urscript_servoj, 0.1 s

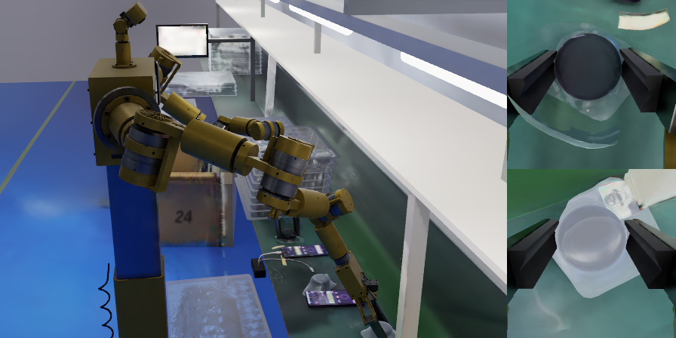R joints -19 42 -7 -74 49 58 80, 604 -499 22, 48 -17 -86, -34 -94 0, 56. L joints 36 86 -32 -65 -50 78 17, 466 89 19, 6 -33 -94, -98 -18 0, 55. Camera 83 -1766 958, 13 93 -34, 99 -14 0
servoj([-0.3366, 0.7415, -0.1219, -1.2968, 0.8502, 1.0052, 1.4024]) # right
rq_move(99) # right
servoj([0.6300, 1.4985, -0.5667, -1.1291, -0.8789, 1.3665, 0.3033]) # left
rq_move(100) # left

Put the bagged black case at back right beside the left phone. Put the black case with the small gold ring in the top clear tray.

servoj([-0.3077, 0.7336, -0.1233, -1.3082, 0.8832, 1.0293, 1.3765]) # right
rq_move(147) # right
servoj([0.5973, 1.5001, -0.5755, -1.1631, -0.8912, 1.4296, 0.2784]) # left
rq_move(148) # left
